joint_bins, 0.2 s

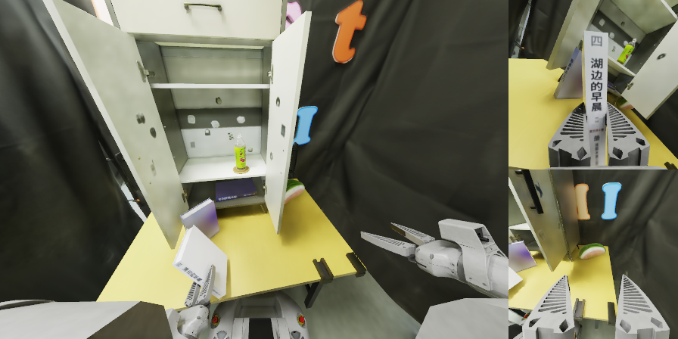R joints -124 -5 61 -150 28 -41 49, 194 -400 343, 84 22 -49, 25 -97 1, 119. L joints 116 32 36 -93 -45 -60 7, 161 208 147, 99 -4 -14, 4 -86 52, 46. Base. Camera -115 24 765, 86 0 -51, 0 -100 0

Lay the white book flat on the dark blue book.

128 128 128 128 128 128 128 253 118 136 137 113 96 132 105 8 128 128 128
